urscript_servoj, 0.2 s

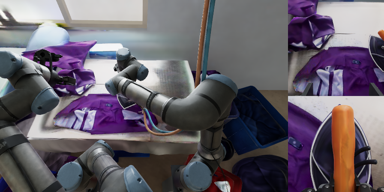R joints -44 -112 -89 -69 90 17, 531 67 167, 1 0 -100, 47 -88 0, 29. L joints -45 -52 -111 -86 70 42, 372 337 424, 48 -1 -88, -2 -100 0, 87. Camera -82 -28 992, 56 -2 -83, -1 -100 2
servoj([-0.7672, -1.9486, -1.5586, -1.1972, 1.5720, 0.3033]) # right
rq_move(169) # right
servoj([-0.7881, -0.9090, -1.9449, -1.4968, 1.2137, 0.7306]) # left
rq_move(1) # left

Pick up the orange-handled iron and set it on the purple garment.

servoj([-0.6632, -2.0530, -1.4279, -1.2290, 1.5719, 0.4079]) # right
rq_move(255) # right
